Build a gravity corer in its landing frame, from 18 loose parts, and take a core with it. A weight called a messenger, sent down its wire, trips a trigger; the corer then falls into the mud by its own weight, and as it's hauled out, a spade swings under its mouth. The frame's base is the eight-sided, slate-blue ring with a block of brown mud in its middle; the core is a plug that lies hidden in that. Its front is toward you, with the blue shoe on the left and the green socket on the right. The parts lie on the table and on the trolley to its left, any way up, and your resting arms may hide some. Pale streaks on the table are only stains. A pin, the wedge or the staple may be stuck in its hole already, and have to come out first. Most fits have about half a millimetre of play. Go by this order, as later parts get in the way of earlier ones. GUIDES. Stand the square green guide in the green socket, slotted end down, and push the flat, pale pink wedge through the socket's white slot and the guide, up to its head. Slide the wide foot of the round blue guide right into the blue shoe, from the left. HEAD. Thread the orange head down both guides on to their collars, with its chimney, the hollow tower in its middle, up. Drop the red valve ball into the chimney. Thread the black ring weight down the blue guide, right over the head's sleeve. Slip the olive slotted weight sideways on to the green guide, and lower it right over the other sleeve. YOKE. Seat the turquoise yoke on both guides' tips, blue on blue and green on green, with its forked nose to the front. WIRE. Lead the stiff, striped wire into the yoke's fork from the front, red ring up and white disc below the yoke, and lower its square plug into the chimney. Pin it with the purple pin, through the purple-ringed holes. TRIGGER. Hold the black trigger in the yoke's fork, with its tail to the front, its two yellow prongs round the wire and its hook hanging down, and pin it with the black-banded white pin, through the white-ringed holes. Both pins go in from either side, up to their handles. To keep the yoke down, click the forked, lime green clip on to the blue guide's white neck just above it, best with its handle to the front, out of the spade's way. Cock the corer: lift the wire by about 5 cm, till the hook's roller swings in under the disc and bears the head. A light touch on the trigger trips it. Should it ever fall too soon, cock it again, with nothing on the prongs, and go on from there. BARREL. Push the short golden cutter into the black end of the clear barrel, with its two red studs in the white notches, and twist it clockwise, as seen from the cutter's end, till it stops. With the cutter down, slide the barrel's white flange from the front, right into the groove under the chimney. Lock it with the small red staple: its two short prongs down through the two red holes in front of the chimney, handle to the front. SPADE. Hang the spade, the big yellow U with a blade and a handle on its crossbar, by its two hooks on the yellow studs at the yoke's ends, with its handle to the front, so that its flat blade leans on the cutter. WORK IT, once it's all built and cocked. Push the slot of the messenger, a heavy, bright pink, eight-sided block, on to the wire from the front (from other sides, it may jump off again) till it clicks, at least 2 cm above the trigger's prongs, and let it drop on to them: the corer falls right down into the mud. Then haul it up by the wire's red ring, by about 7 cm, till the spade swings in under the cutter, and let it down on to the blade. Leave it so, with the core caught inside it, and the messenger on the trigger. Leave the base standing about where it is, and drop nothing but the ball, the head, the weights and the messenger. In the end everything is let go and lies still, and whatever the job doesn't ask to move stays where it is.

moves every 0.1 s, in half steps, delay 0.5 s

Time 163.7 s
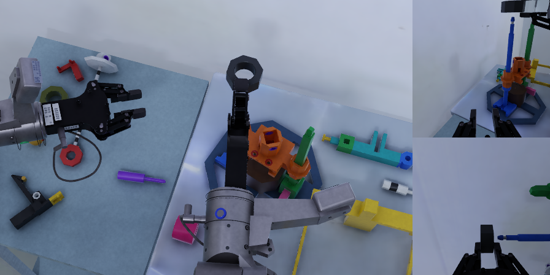C566 R516684350507500600500600500020e578708252 L480720362597509523523500403024e379671288

R504510496500500502490
R502524496e481540464
R500532496e470550455
R500544498
R502542500
R502554500e471542448
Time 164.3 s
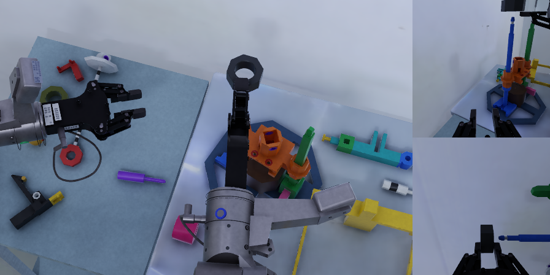C566 R516685350507499600500600501020e576711249 L480720362597509523523500403024e379671288

R502572500e462552431
R502572496
R500566496
R500556500
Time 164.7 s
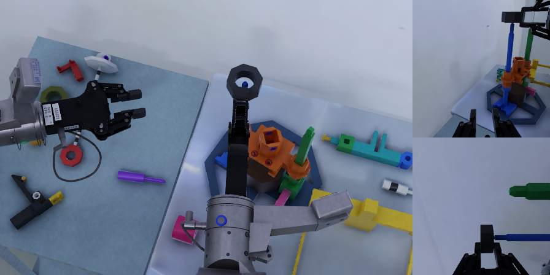C566 R516691350507499600500600501020e572718241 L480720362597509523523500403024e379671288

R500560500e470526455
R500536498e468522461
R502534498
R500530500
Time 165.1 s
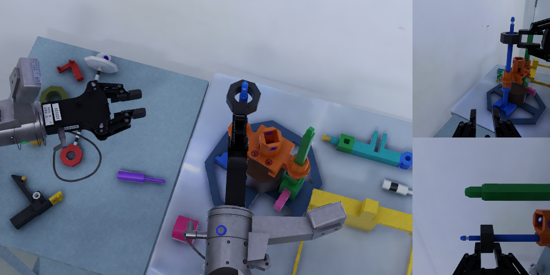C566 R516703349507499600499600501020e568724233 L480720362597509523523500403024e379671288

R500530500
R498524498e484510481
R500520498e482510482
R500520498
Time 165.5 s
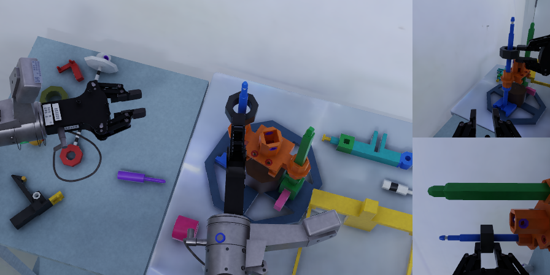C566 R516709349507499600500600501020e565726228 L480720362597509523523500403024e379671288

R500518500
R498516500
R500514500
R500510500
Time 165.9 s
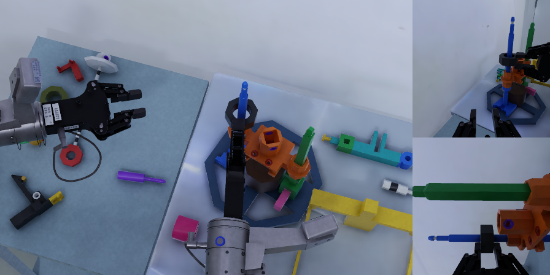C566 R516714349507500600500600500020e563728225 L480720362597509523523500403024e379671288

R500504500
hold
hold
hold
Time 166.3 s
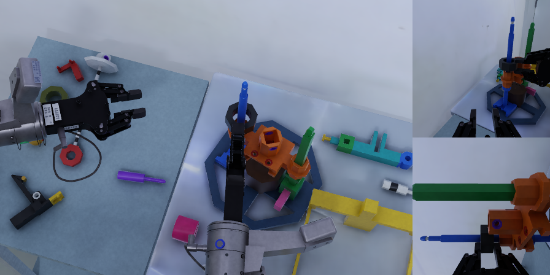C566 R516717349507500600500600500020e562728224 L480720362597509523523500403024e379671288

R498506498
R498510498
R498512498
R500510498
R500510500
R500512500
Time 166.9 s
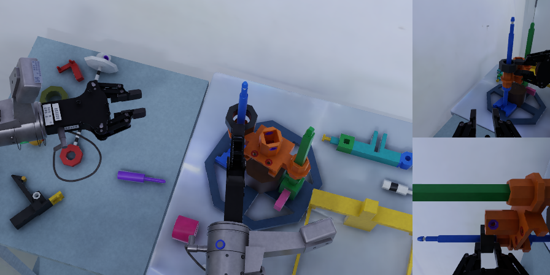C566 R516718349507500600500600500020e561728223 L480720362597509523523500403024e379671288

R500510500
R498504500
hold
hold
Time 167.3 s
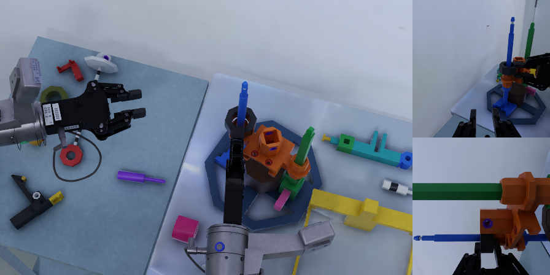C566 R516720349507500600499600500020e561729222 L480720362597509523523500403024e379671288

hold
R500500500500502500514 L500500500500500500534
R500500500500502500508 L500500500500500500534
R500500500500500500506 L500502500500500500524
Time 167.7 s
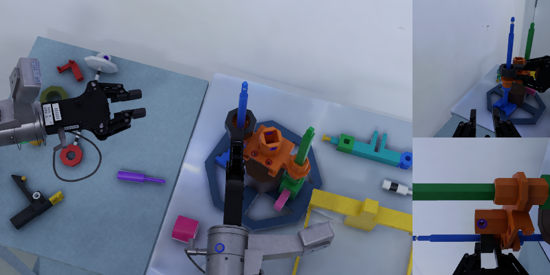C566 R516721349507500600499600500020e561729222 L480720362597509523523500403024e379671288

L500500500500500500506
hold
hold
hold
hold
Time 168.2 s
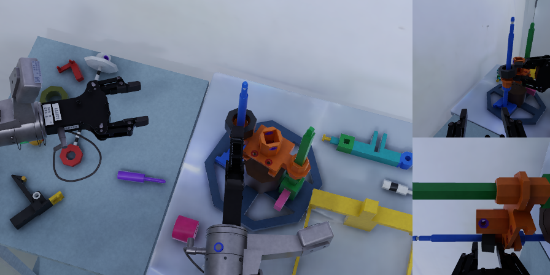C566 R516720349508500600499600500028e561729222 L480720362597509523523500403058e379671288

hold
R498500480 L465520511490490519500
R496500460 L428538525479482538500
R493504448 L403538535478476548500
R493506446 L403536535479476550500
R495506466e491506463 L405534533479476550500
R495506486e483506473 L405534535478476548500
R502504498 L407534535478476548500
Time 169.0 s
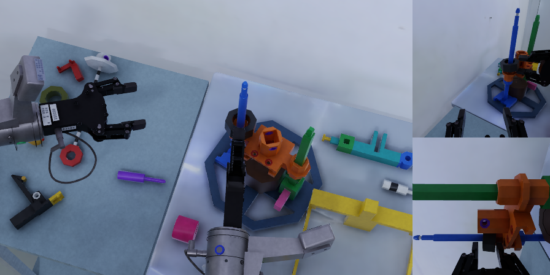C566 R516720346508499600500600501028e561729220 L474726364593524527529496404058e377669286

L407534537479476550500
L419530534482480544500
L429524533484482540500e521506530
L460514520490490523500e514508519
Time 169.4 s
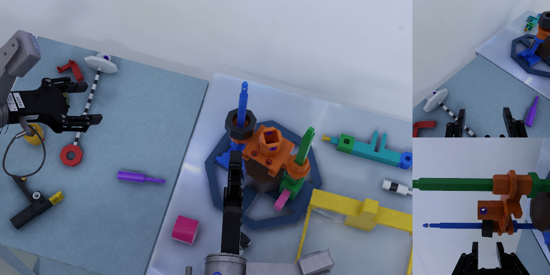C566 R515721339508500600500600500028e562729214 L454736370572561533546493412058e373663281

L495502509
hold
hold
hold
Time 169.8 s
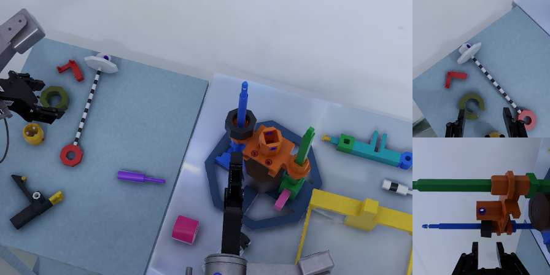C566 R515721339508500600500600500027e561730213 L435743376542585531561499421058e374662283

hold
R504488502500500500472
R510474503500500500472
R510460519502500500484
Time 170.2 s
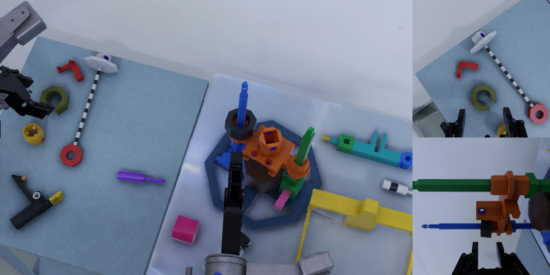C566 R515721339508500600500600500027e561730214 L434743377540587530562499421058e376663285

R507456535
R505470536
R505488528
R502502522e487502509
R502500518e487502507
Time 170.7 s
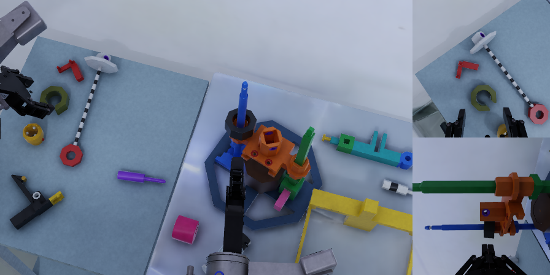C566 R516718340507501600499600499000e561729215 L434743377540587530562499421058e376663285

R503502516
R503504516
R504502518
R503500512
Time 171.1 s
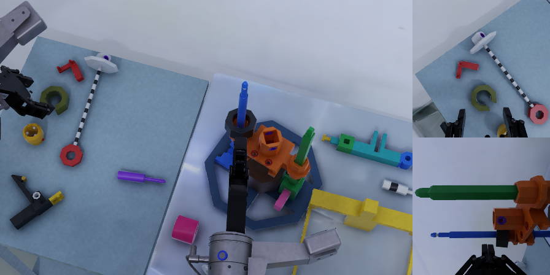C566 R517714346507500600499600500000e561729219 L434743377540587530562499421058e376663285

R500498504
hold
hold
R500504502
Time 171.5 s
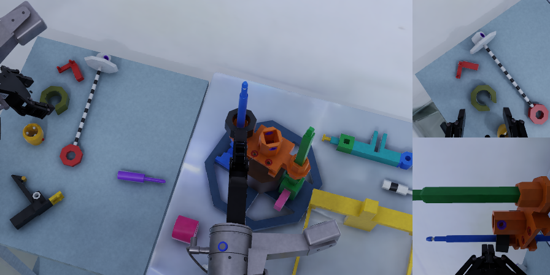C566 R517715349508500600499600500000e559729221 L434743377540587530562499421058e376663285

R500510502
R500516500
R500518500
R500514500
R500510500
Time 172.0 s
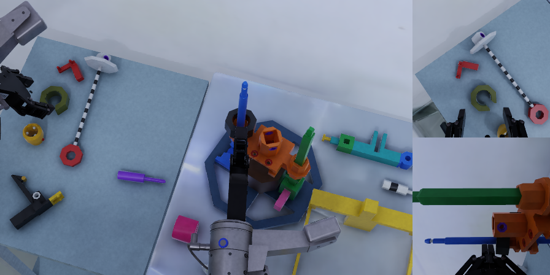C566 R517715349508500600499600500000e559729221 L434743377540587530562499421058e376663285

R500510500
R500510500
R500510500
R500508500
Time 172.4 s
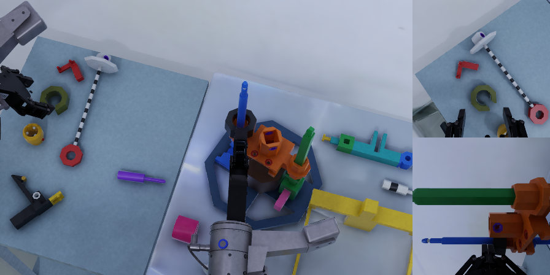C566 R517716349508499600499600501000e559729221 L434743377540587530562499421058e376663285

R500500500500500500500
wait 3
R500506498
R499512494
R499512494
R502512496
hold
R500494500
R500492500
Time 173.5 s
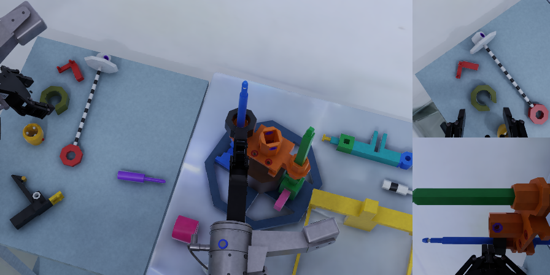C566 R517717349508498600499600502000e558730220 L434743377540587530562499421058e376663285

R500492500
R500492500
R500494500
R500496500
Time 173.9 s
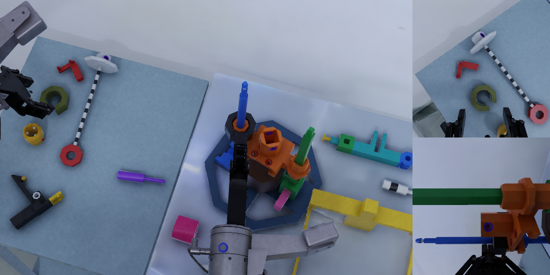C566 R517719349508500600499600500000e558730219 L434743377540587530562499421058e376663285

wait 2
L513528507
L524554516502498500500
L521556512
L513544507
L505522506
L500508500
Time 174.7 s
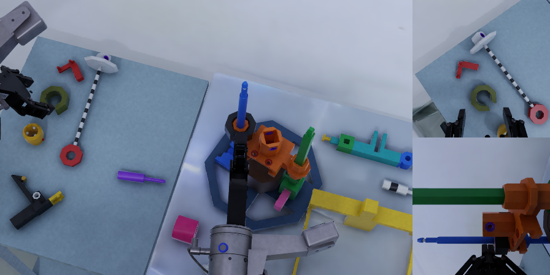C566 R517718349508499600499600501000e558730219 L436746379540586532562500422058e377664287

hold
hold
L498500500500500500460
L498500500500500500460
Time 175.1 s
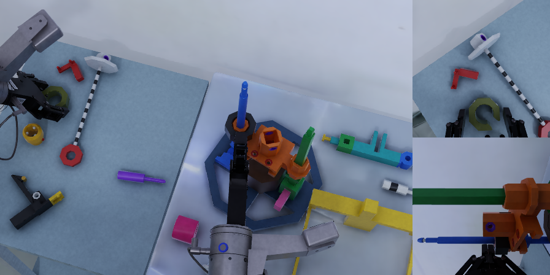C566 R517718349508499600499600501000e558730219 L439753380540586531562500422058e380666290

L500500500500500500460
L500500500500500500460
L498500500500500500460
L498500500500500500460
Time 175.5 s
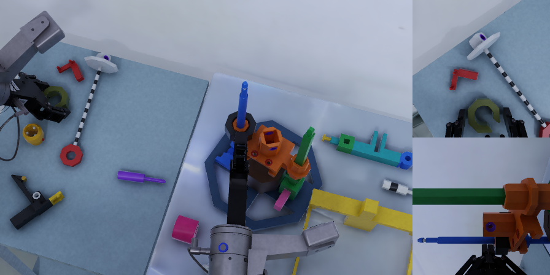C566 R517718349508499600499600501000e558730219 L439753380540586531562500422047e380666290

hold
hold
R498496478 L500478500
R496492458 L500454500
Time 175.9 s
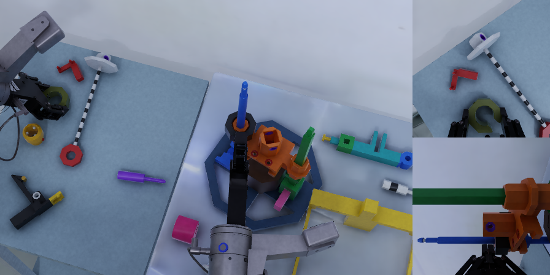C566 R517718349508499600499600501000e559730219 L439753380540586531562500422046e380665290

R493494448 L529426505497500492490
R493496450 L557410507495500486490
R495500470 L581406507497504484490
R497506488 L591408506497508486490
R500506498 L596414499499512492490
R500504498 L598416499502514496490
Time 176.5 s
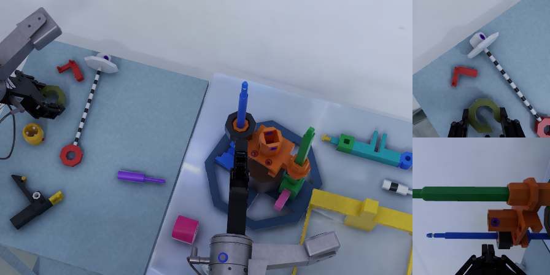C566 R517716343508498600500600502000e560730216 L439747379540587529563497422046e380664290

R500504498 L602420493504518504490
R500504498 L603422488507520509490
L603420484509522513490e552474539
L601420483512522517490e560464541
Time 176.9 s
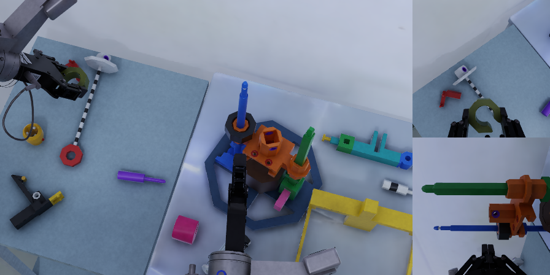C566 R517715339508498600500600502000e561730213 L457729379548584524558489420046e384660295

L598414479512520519490
L592410477512520521490
L586408476507514515490
L580408477505508512490
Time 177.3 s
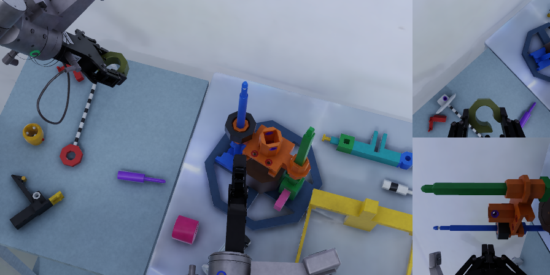C566 R517716339508499600499600501000e561730213 L473717377545587521550495413046e392655301

Re491502495 L584412476502506504490
Re491502495 L585416480502506500490
L592432477499508492490
L602448473499510488490
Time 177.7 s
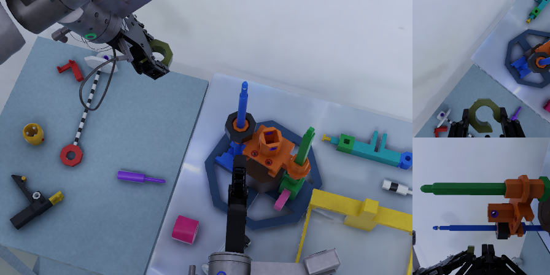C566 R517716339508499600499600501000e561730213 L490701372535591521539506408046e405645307

L609476464497512488490e561484504
L613496457497512488490e565490504
L605522458499512494490
L601536459499512494490
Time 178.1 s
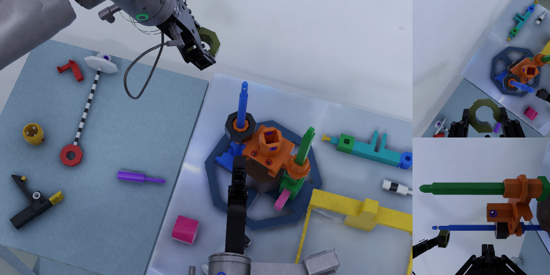C566 R516716339508499600499600501000e560730212 L510685366538591517534504406046e420632308

L600550453499514494490
L596552453501514494490
L551536447502510496490e518502500
L511518441500506496490e482484496
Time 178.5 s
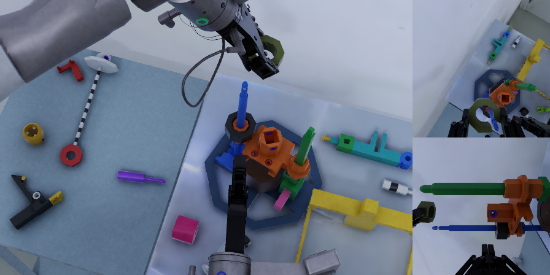C566 R517716339508499600499600501000e560730212 L531686358545588513527500404046e431632309

L491502471
L495498492
L502496502
L502496502
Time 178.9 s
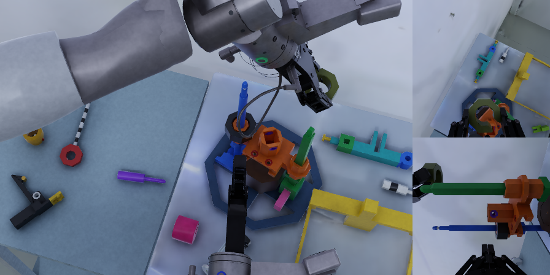C566 R517716339508499600499600501000e560730212 L545694348550586509519499402046e438635310

L502496500
L502496500
hold
hold
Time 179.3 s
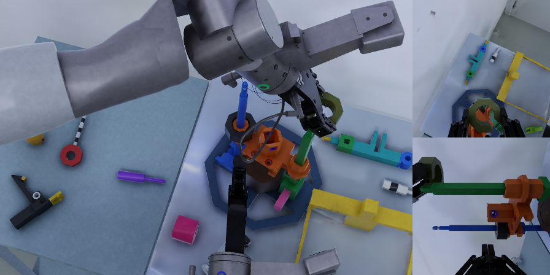C566 R517716339508499600499600501000e560730212 L544695346550586509519500402046e436633310

hold
L500498496
L497496494
L495496492
L495498494e499470488
L495500494e503464484
L492502499
L495502494
L497502494
L493502493e499480490
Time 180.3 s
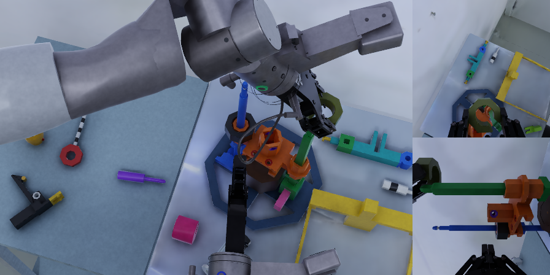C566 R517716339508499600499600501000e560730212 L544694344551586508519498402046e435632310

L491502491e495474486
L487502491
L489502489
L489502487
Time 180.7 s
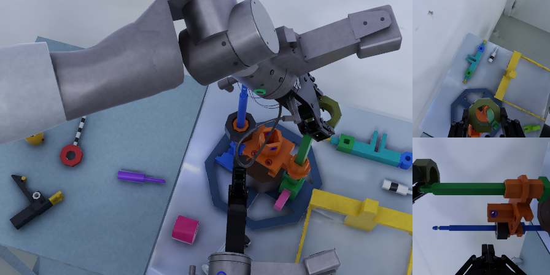C566 R517716339508499600499600501000e560730212 L543694343550586509518499402046e435627307

L491502489
L491502489e495480488
L491500489e497478486
L491500495
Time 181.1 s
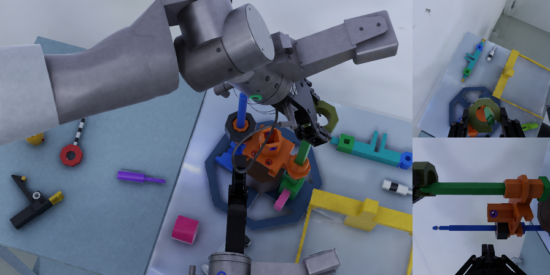C566 R517716339508499600499600501000e560730212 L541694341550586509518500402046e434625306

L498502496
hold
hold
L498532502
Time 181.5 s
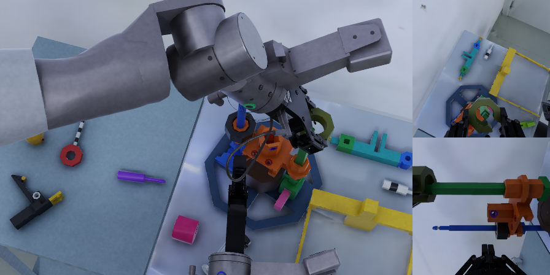C566 R517716339508499600499600501000e560730212 L540694339550586509518500402046e432623305

L500562502
L496554496
L496550496
L500546500
L496554498
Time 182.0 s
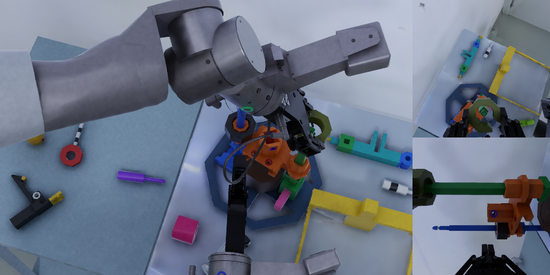C566 R517716339508499600499600501000e560730212 L540697339551586510519500402046e432623305

L498534498
L500526498
L500526498
L500528498
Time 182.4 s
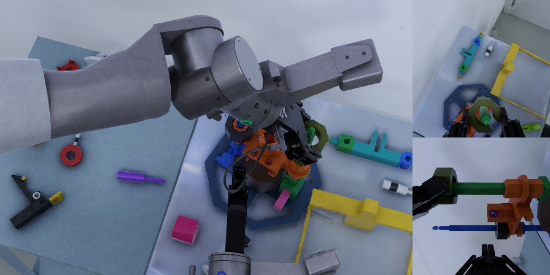C566 R517716339508499600499600501000e560730212 L540705339550586510519500402046e432626307

L500526496
L500522498e499520508
L500520498e499520508
L500518496
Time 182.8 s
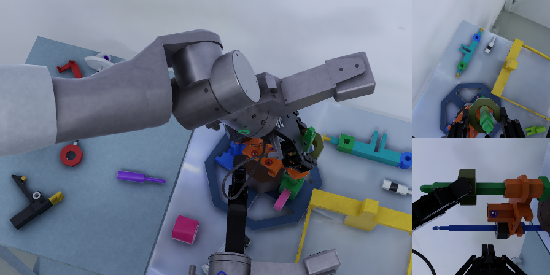C566 R517716339508499600499600501000e560730212 L539711339550586510519500402046e433629308

L500516498
L500512498
L500508498
hold
